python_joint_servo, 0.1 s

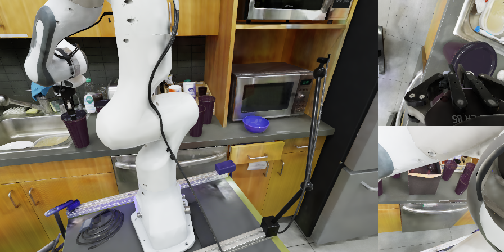R joints 12 0 18 -137 -9 148 118, 471 262 325, 20 3 -98, 97 15 20, 13. Camera -459 74 710, 82 -31 -48, -35 -94 0
arm.servo_j([0.204, 0.003, 0.321, -2.399, -0.159, 2.583, 2.058])
arm.gripper.move(0.013)

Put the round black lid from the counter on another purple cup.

arm.servo_j([0.205, 0.007, 0.317, -2.410, -0.163, 2.597, 2.059])
arm.gripper.move(0.000)
